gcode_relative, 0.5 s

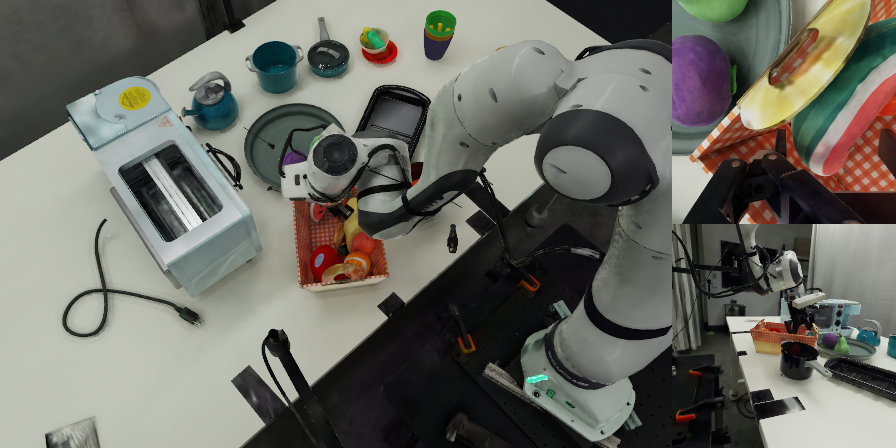R 563 137 58, 28 -11 -96, -95 -17 -26, 69. Camera 113 469 1059, 35 -29 -89, -65 -76 -1

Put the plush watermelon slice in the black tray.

G91 G1 X-0.2 Y-0.8 Z-0.2 A0.0 B0.0 C0.0 S69.3
